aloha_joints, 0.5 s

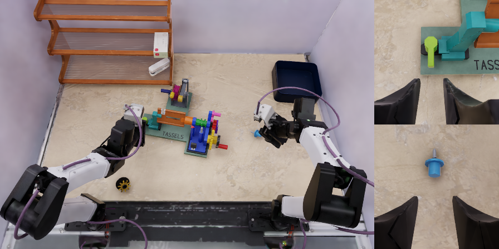R joints -10 77 44 -31 -29 -67, 298 -304 79, 46 40 -79, 83 -50 23, 45. L joints -28 73 23 20 -13 -8, 312 180 73, 84 -19 -50, -21 -98 1, 32. Camera -154 12 966, 48 -1 -88, 0 -100 1
[-0.482, 1.269, 0.393, 0.343, -0.235, -0.137, 0.35, -0.178, 1.338, 0.769, -0.537, -0.499, -1.161, 0.51]

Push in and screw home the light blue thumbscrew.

[-0.482, 1.269, 0.393, 0.343, -0.235, -0.137, 0.36, -0.178, 1.360, 0.772, -0.538, -0.494, -1.149, 0.50]
